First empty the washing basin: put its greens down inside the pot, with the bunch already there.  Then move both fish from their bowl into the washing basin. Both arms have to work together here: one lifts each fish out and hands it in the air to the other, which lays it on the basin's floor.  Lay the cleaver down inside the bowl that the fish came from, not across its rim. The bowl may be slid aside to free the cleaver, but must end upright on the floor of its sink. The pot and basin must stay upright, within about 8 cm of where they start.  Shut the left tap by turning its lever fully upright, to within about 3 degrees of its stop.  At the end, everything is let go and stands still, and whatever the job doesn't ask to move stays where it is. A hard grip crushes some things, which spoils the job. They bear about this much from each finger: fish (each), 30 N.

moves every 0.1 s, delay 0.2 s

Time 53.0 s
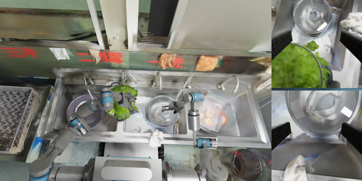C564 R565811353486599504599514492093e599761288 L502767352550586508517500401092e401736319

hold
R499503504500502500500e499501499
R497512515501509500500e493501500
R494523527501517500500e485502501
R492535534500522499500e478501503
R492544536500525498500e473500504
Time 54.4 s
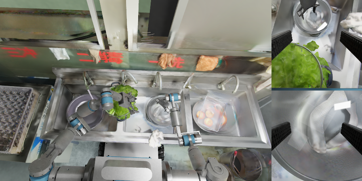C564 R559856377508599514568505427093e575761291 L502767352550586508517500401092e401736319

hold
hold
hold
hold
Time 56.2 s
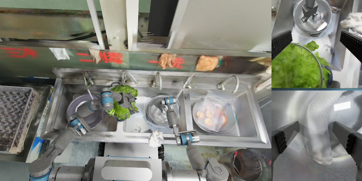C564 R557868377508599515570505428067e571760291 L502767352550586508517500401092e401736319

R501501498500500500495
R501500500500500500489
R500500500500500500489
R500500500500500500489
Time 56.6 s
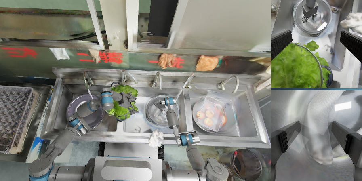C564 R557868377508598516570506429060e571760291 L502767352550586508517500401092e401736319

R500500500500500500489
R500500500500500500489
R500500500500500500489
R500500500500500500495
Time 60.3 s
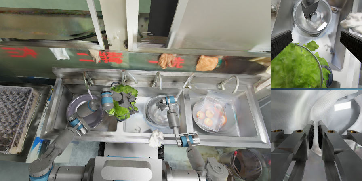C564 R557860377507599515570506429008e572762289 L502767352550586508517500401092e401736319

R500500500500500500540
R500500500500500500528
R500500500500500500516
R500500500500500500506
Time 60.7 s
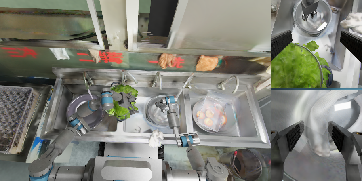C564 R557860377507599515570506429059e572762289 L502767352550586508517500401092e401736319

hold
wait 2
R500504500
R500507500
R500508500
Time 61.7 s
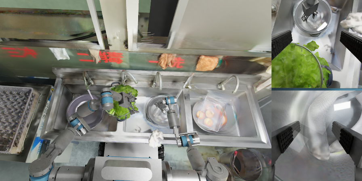C564 R558864376508599515569505428064e572761289 L502767352550586508517500401092e401736319

R499505500
R499504500500501500500
R500503501
R500503500
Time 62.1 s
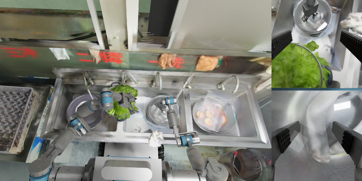C564 R558866376508599515569505428064e572761290 L502767352550586508517500401092e401736319

R500503500
R500503500
R500502500
R500502501
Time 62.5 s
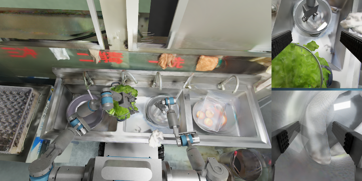C564 R558867376508599515569505428064e572761290 L502767352550586508517500401092e401736319

R500502500
R500502500
R500502500
R499502500
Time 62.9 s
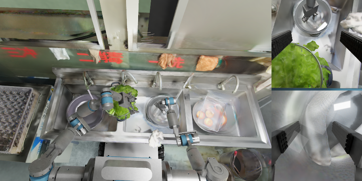C564 R558868376508599515569505428064e572760291 L502767352550586508517500401092e401736319

R499502500
R500502500
R500502500
R500502500
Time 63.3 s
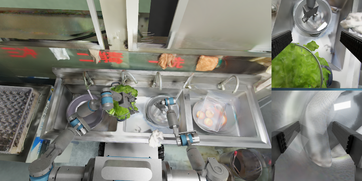C564 R558869376508599515569505428064e571760291 L502767352550586508517500401092e401736319

R500502500
hold
R500500501500500500494
R500500500500500500494
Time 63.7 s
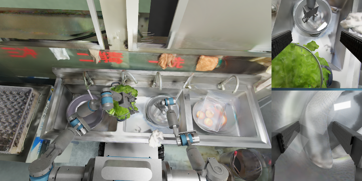C564 R558870376508599515569505428064e571760291 L502767352550586508517500401092e401736319

R500500500500500500488
R500501500500500500488
R500500500500500500488
R500500500500500500488
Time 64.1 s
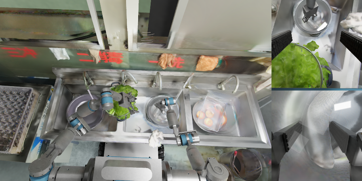C564 R558869377508599515569506428052e571760291 L502767352550586508517500401092e401736319

R500500500500500500488
R500500500500500500494
R500500500500500500494
R500500500500500500494
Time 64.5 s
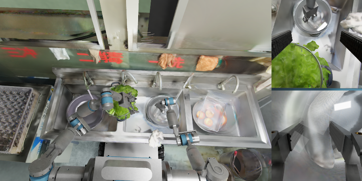C564 R558869377508599515569506428049e571760291 L502767352550586508517500401092e401736319

R500500500500500500504
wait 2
R500496500
R500492500
R500489500
R500487500
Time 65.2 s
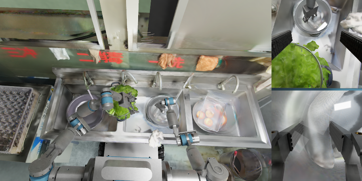C564 R557868376508599515569505428049e571760291 L502767352550586508517500401092e401736319

R500486500
R500486500
R500489500
R501495500
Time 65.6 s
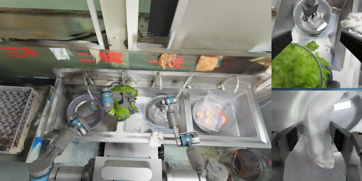C564 R556862377508599515569506428049e572761290 L502767352550586508517500401092e401736319

hold
hold
hold
hold
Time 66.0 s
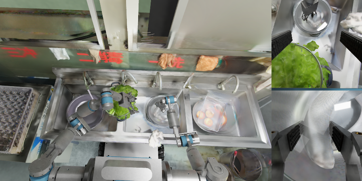C564 R557861377508599515569506428049e572761290 L502767352550586508517500401092e401736319

R498496500500502500500e499499501
R495484498499507500500e498499501
R491470494499512501500e498499501
R487459492500516502500e498499500
R486454486499518502500e497499501
R487454482498518501500e497498502
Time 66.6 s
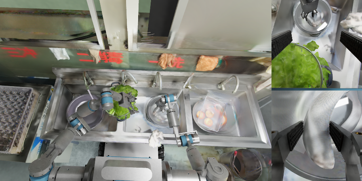C564 R555850374509599513554506416049e571761290 L502767352550586508517500401092e401736319

R489458481499517501500e497498502
R491467484500513500500e498499500
R495479489499507500500e498499501
R497492495e499499501
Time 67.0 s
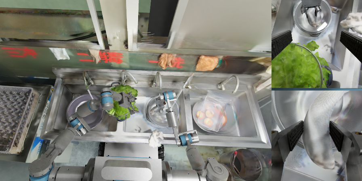C564 R550832367510599509531505405049e571760290 L502767352550586508517500401092e401736319

hold
hold
hold
hold
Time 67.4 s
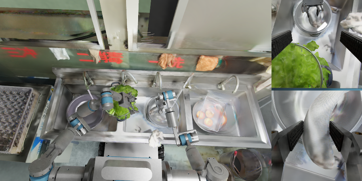C564 R549830366510599508530504405049e569759292 L502767352550586508517500401092e401736319

R495494500500502500500e498498502
R483477500500506501500e490491509
R469456499500511502500e481481517
R459437496500514502500e474471523
R456426490499516500500e469463525
R457421483500517499500e467459524
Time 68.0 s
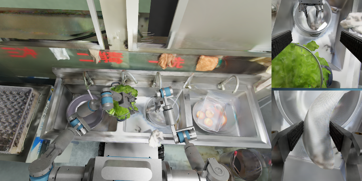C564 R538814365509599506513504401049e563752297 L502767352550586508517500401092e401736319

R463424478501516498500e469460518
R471433476501514497500e473463514
R480448478501511497500e479470509
R489469486500506498500e487481504
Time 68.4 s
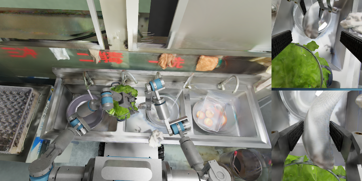C564 R522782356513599503487505401049e552738305 L502767352550586508517500401092e401736319

R496488495e494492502
R499497499
hold
hold
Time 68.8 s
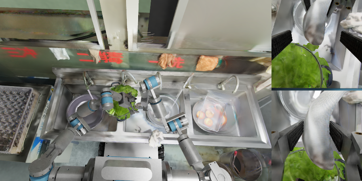C564 R519775353515599502482505402049e548732307 L502767352550586508517500401092e402736319

hold
L506510503500499500500e503503498
L517528508500497500500e507509495
L519531508500496500500e508509494
L510517502e504505497
L502503501
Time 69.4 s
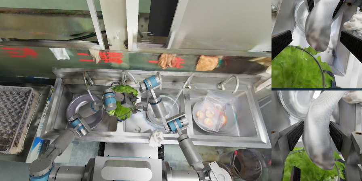C564 R519775353515599502482505402049e548732307 L506774355549586510520500402092e403737318

hold
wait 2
L500501500500500500494
L500500500500500500494
L500500500500500500494
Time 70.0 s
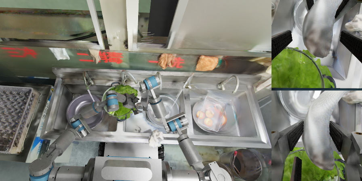C564 R519775353515599502482505402049e548732307 L507775354550586510520500402092e403738317

L500500500500500500488
L500500500500500500488
L500500500500500500488
L500500500500500500488
